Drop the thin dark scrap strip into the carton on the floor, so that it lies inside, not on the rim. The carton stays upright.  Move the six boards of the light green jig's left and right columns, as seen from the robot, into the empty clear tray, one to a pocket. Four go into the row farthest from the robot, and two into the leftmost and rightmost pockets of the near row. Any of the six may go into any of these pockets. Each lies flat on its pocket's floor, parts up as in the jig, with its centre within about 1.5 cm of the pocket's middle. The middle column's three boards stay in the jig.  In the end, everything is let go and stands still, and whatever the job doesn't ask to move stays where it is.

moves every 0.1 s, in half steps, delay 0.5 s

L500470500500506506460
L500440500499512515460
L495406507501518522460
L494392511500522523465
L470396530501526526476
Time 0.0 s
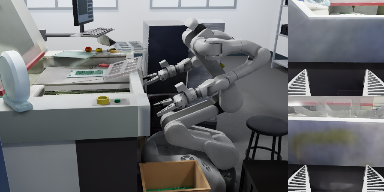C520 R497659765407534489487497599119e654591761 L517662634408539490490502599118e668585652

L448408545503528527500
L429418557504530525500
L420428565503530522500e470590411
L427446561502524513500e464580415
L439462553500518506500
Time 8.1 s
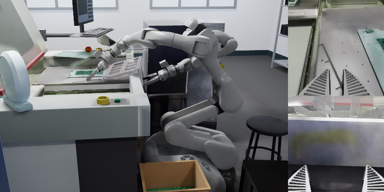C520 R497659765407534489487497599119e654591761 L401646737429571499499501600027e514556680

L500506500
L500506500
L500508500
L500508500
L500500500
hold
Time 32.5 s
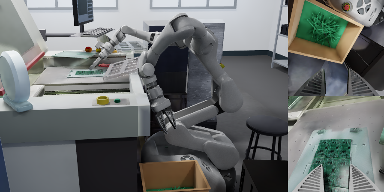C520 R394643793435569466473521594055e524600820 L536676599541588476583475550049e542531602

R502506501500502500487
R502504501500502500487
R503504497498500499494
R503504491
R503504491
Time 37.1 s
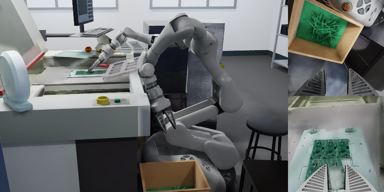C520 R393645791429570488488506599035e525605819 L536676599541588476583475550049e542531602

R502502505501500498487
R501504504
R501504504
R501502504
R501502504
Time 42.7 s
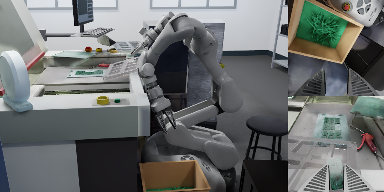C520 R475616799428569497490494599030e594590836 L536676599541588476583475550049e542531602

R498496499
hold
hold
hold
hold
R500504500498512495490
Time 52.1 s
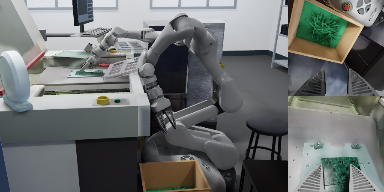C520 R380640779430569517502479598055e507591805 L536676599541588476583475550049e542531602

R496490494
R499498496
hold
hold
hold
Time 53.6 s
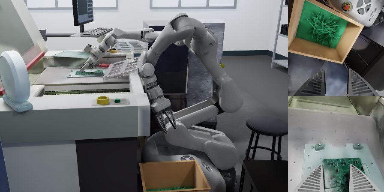C520 R378642778429569517504480598055e506591804 L536676599541588476583475550049e542531602

R500500500500500500500
R500500500
hold
hold
hold
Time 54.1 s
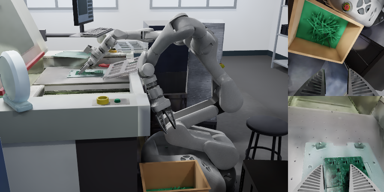C520 R378644777429569517504480598055e506591804 L536676599541588476583475550049e542531602

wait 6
R500494500
R500490500
R500484500
R500478500
R499484502
R499492504
R501496504
R501496504
R499496502
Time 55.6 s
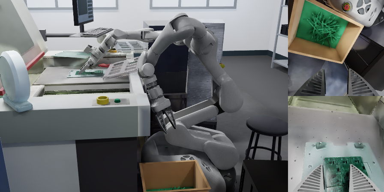C520 R379643777429569517504480598055e506591804 L536676599541588476583475550049e542531602

R499496502
R501496503e499490502
Re499490502
R497494501
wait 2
R500508500
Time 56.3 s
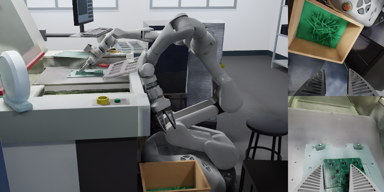C520 R379642777430569517504480598055e506590804 L536676599541588476583475550049e542531602

R499514502
R501516503
R501520503
R502518501
R502514501
R502510501e501486504
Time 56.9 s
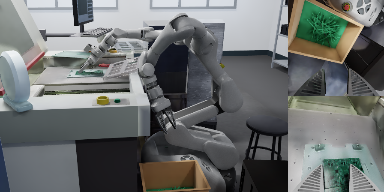C520 R378641778429569517505480598055e506589805 L536676599541588476583475550049e542531602

R499510502e501484504
R496496499
hold
R501504498500500500487
R501504498500500500487
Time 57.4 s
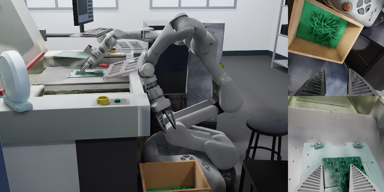C520 R379644779429569518505480598055e507590805 L536676599541588476583475550049e542531602

R501504503500500500493
R500502506
R500504506
R500502506
R500498513
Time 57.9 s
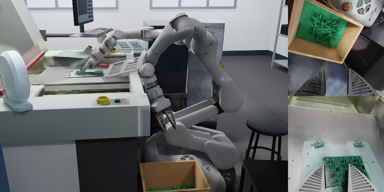C520 R378644778429568517504480598046e507588806 L536676599541588476583475550049e542531602

R499492521
R499488521498502499500
R498484523496502501500
R498484523489502500500e512482519
R501488522487504502500e515484522
R497490516489496502515
R497500508489486500515
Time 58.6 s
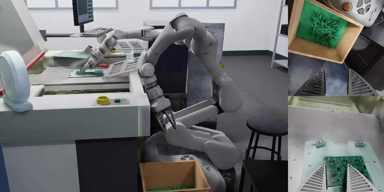C520 R379644778429569516503481598043e507588806 L536676599541588476583475550049e542531602

R496506494490482499508
R496506494492486499500
R497508490494488500500
R497508490496488501500
R500508494496492499500
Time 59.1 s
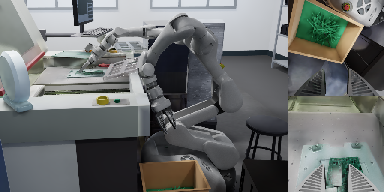C520 R378642781429570509503490599049e510585811 L536676599541588476583475550049e542531602

R501510496
R501510498
R501510496
R502510494
R500506494
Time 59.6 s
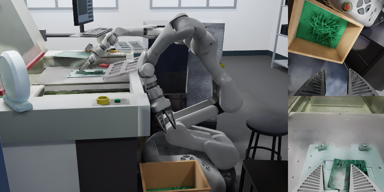C520 R377644779428570494489497599056e513585813 L536676599541588476583475550049e542531602

R500504494
R500504494
R500504494
R500504494
R502504494
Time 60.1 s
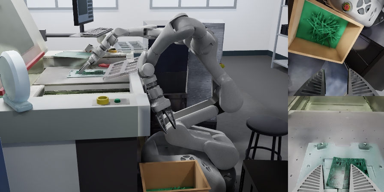C520 R377645780429570494489497599056e513586813 L536676599541588476583475550049e542531602

R501504496
R501502496
R501502496
R501502496
R501502496
R501502496
R501502496
R501502496
R501502496
R501502496500500500485
R501502496502500501485
R504504495503500499487
R504504495504500499495
R503504497506500500494
R503502497506500500500
R501502496504500499483
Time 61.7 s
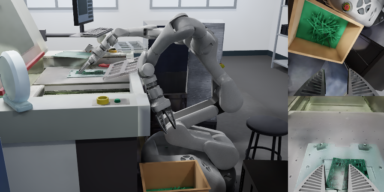C520 R376645780428570494489497599045e513586813 L536676599541588476583475550049e542531602

R501502498503500499484
R503502499503500499488
R503502503502500501488
R503502503502500501488
R501502504
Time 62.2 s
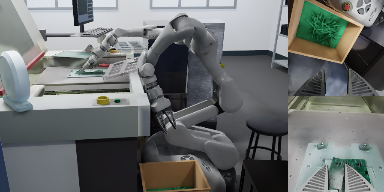C520 R376645779428570496489494599032e512586813 L536676599541588476583475550049e542531602

R501502504
R501502504
R501502504
R501502504
R501502504
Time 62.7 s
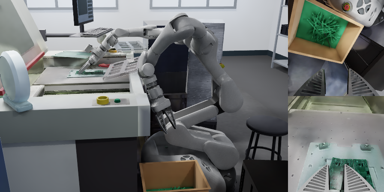C520 R377645778428569496489494599030e512586813 L536676599541588476583475550049e542531602

R501502504
R501502504
R501502504
R501502504
R501502504
R501502504
R501502504
R503472503
R508444503
R529440491500500500490
R548448485500500500490
R559460483
R532470492
R532474492500500500490
R548472483
R559470478500500500490e523502519
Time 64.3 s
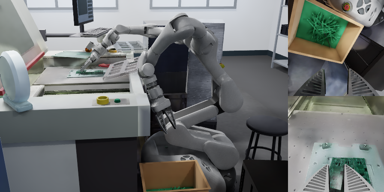C520 R382639776430571496488493599030e513583814 L536676599541588476583475550049e542531602

R536476489e515502512
R541494491503500499490
R557488484501500496490
R562476480
R535476491
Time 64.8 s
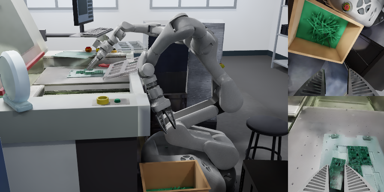C520 R396634771432573496487494599030e519582819 L536676599541588476583475550049e542531602

R536478489501502503490
R552476485500502500490
R560472479500500500490
R533474491
R524446485498502506490
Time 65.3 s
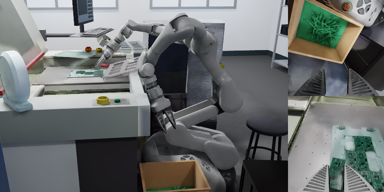C520 R410633767434575495486494599030e524581823 L536676599541588476583475550049e542531602

R547462483
R547436474499500508490
R516430480499500510490
R520438480499500508490
R548466479
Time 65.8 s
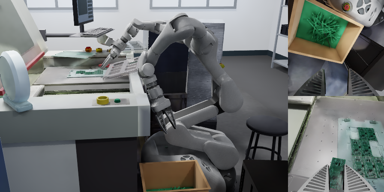C520 R424634762438578496485493599030e529577826 L536676599541588476583475550049e542531602

R549448471500498506490
R524450479500500506490
R528460480e520452498
R548472479499500502490
R556464473
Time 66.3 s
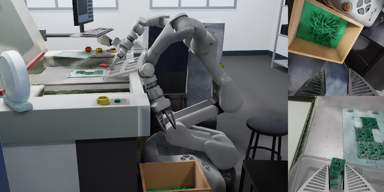C520 R438632758440580496485494599030e535564828 L536676599541588476583475550049e542531602

R534470482501500504490e523448495
R534470482501498503490e519454494
R544474477
R545478476500498500490
R538482484e520456490
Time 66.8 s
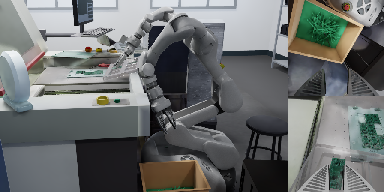C520 R451627752441581495485494599030e541553828 L536676599541588476583475550049e542531602

R518484491e523454489
R514484490
R517486489
R517488489497500501490e524458487
R513488494e528446482
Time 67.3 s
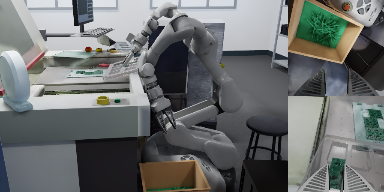C520 R463623748443582495484494598030e545544827 L536676599541588476583475550049e542531602

R506484496
R505488493
R508490490e514468486
R508490490500500500490e517462483
R506490496
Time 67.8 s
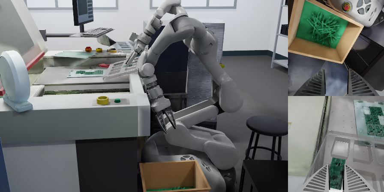C520 R468622746444582495484495599030e550535825 L536676599541588476583475550049e542531602

R500490494
R498492493
R498492495e510490495
R498492495e510490495
R497494497
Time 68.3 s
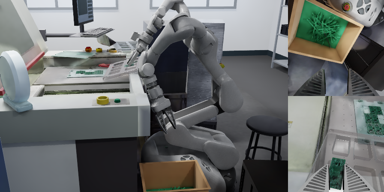C520 R471621745444583496484494599030e553528822 L536676599541588476583475550049e542531602

R498494495
R499496496
R499496497
hold
hold
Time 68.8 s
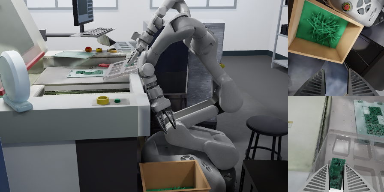C520 R471621745444582496484494598030e554526821 L536676599541588476583475550049e542531602

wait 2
R504514501501498492490
R508526503501496485490
R509528505501496485490
R507522505500498489490
R505520504500500494490
R505518504e498492493
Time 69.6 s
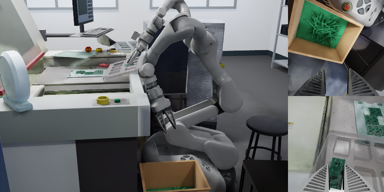C520 R471620744444583495484494598030e554526821 L536676599541588476583475550049e542531602

R505518504e502492494
R503514503
R501512503
R503514503
R503514503
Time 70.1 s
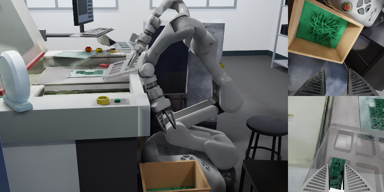C520 R473625745451587494481496598030e552527820 L536676599541588476583475550049e542531602

R501508503501498498514
R501506503501498498505
R499504504
R499504502
R499504502
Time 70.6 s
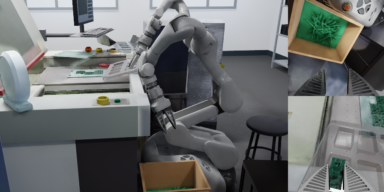C520 R473627745451587494481496598030e552526820 L536676599541588476583475550049e542531602

hold
hold
hold
hold
hold
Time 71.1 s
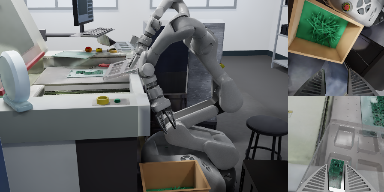C520 R474628745451587494480496598034e552526820 L536676599541588476583475550049e542531602

hold
R491474501
R480446502
R457456514497500503521
R439482529494500506521
R436494530494500506511
R439498529494500506500
R440506532492500506500e487562529
R441508530492500506500e484574533
R462508516493500502500
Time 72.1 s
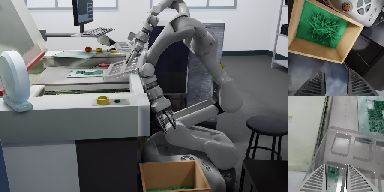C520 R467622747451587493480497598048e552527821 L536676599541588476583475550049e542531602

R463510521495500502500
R448508528494500504500
R440508532492500504500e481576519
R460508522e481576517
R464516523494502500500
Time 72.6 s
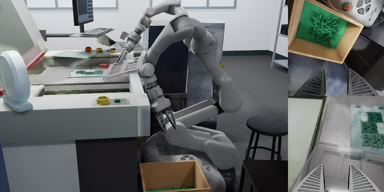C520 R451622755446583488480501598054e550540827 L536676599541588476583475550049e542531602

R446512532494500504500
R439508534492500506500
R463506521495500502500e490536503
R461506520495500502500e487534502
R448516533494502504500
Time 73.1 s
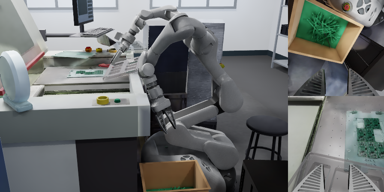C520 R439624762443581484479505598054e547552830 L536676599541588476583475550049e542531602

R441516534492500504500
R459508519495500502500
R458506523497502503500
R443504529494500506500
R434506536494500506500
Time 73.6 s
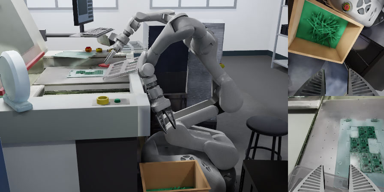C520 R426626769440577480478509597054e544559830 L536676599541588476583475550049e542531602

R458506523
R458506521497500503500
R444504527494498506500
R434508536494500506500
R456508523
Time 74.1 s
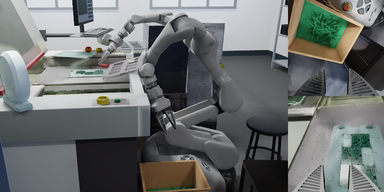C520 R413628776437574475478513597054e541560830 L536676599541588476583475550049e542531602

R456508523497500503500
R442504526494498506500
R435508534495500507500
R460508522
R463514514499500504500e473518486
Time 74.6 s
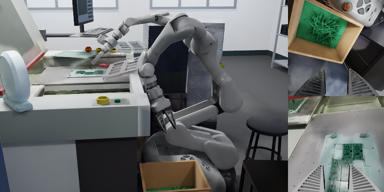C520 R400630783434570472477517596054e535560827 L536676599541588476583475550049e542531602

R454514509e466522484
R469522510497500501500
R478526503
R477520498
R477518494
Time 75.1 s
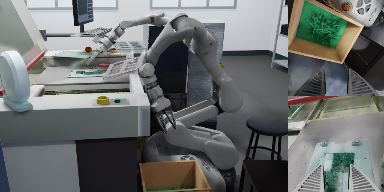C520 R388631790432566469476520595054e528560824 L536676599541588476583475550049e542531602

R486508493
R488506492
R486504491
R486504491
R488504492
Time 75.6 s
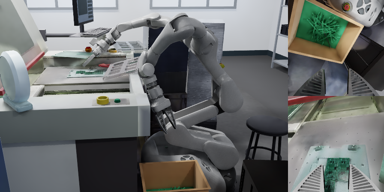C520 R381636792431565468475520595054e522564821 L536676599541588476583475550049e542531602

R489502490
R489502490
R488502492
R490500492
R494496492
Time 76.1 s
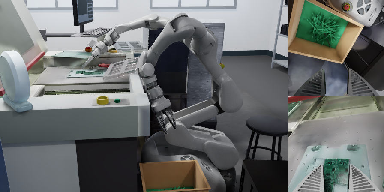C520 R379640792431565468475520595054e520566819 L536676599541588476583475550049e542531602

R495492490
R494492492
R494492492
R496492492
R498494495
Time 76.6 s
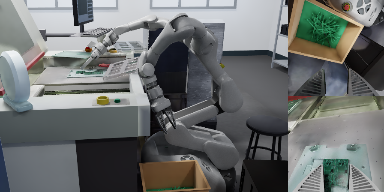C520 R377642792431565468475520595054e518567818 L536676599541588476583475550049e542531602

R499496496
R499496497
hold
hold
hold
R500506500500498500500
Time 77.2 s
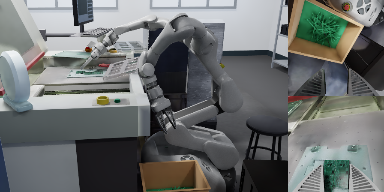C520 R377641791431565468475521595054e518567817 L536676599541588476583475550049e542531602

R501516498500494500500
R503522499
R503524503
R503518503
R504516501
R502512501
R504514501
